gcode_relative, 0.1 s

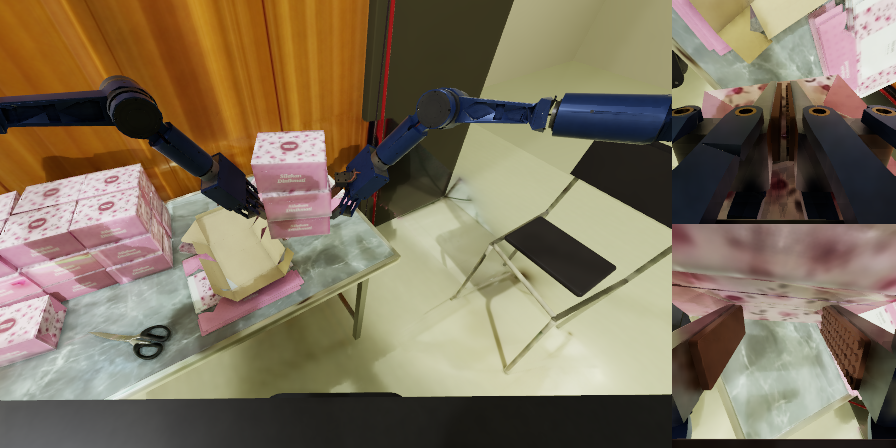R 543 8 224, 15 55 -82, 96 11 25, 50. L 517 168 226, 28 -37 -89, 96 14 24, 3. Base. Camera 19 0 720, 68 0 -73, -1 -100 0

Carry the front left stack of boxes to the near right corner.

T1 G91 G1 X1.1 Y-3.1 Z-2.5 A0.0 B0.0 C0.0 S50.7
T2 G91 G1 X1.5 Y-3.8 Z-2.9 A0.0 B0.0 C0.0 S3.9
M100 (base) 0.0 0.0 0.1
